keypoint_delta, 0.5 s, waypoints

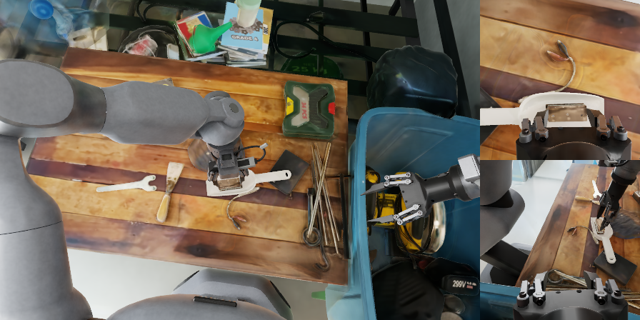R 281 739 160, -70 71 -9, -13 0 99, 57. L -30 913 263, 3 99 -17, -99 0 -14, 61. Camera 946, 0 94 34, 100 0 0

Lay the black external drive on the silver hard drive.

R500500500501499494499500503 L501502501486500495518500501
